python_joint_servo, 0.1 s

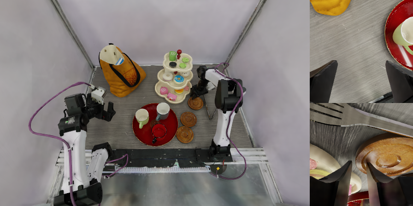R joints 3 127 97 -59 0 72, 408 -246 22, 0 1 -100, -93 -36 0, 25. L joints 14 43 51 -52 30 27, 216 288 221, 72 -32 -61, -42 -91 -1, 86. Camera -116 16 854, 50 2 -87, -1 -100 -2
right.servo_j([0.048, 2.225, 1.688, -1.036, -0.003, 1.259])
right.gripper.move(0.025)
left.servo_j([0.248, 0.754, 0.896, -0.909, 0.517, 0.465])
left.gripper.move(0.086)

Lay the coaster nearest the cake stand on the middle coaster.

right.servo_j([0.050, 2.230, 1.677, -1.019, 0.005, 1.261])
right.gripper.move(0.000)
